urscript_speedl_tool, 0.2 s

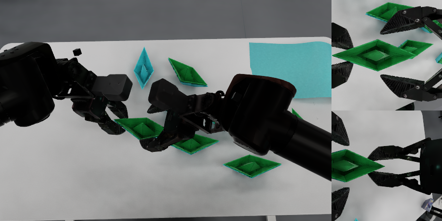R -61 717 280, -67 72 16, 22 -1 98, 77. L -117 731 292, 39 92 -9, -22 0 -97, 21. Camera 857, 0 91 42, 100 0 0

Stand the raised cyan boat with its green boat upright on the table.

speedl(in_tool([-0.031, -0.001, 0.071, 0.01, 0.03, 0.02]), a=5) # right
rq_move(45) # right
speedl(in_tool([0.000, 0.000, 0.000, 0.00, 0.00, 0.00]), a=5) # left
rq_move(206) # left
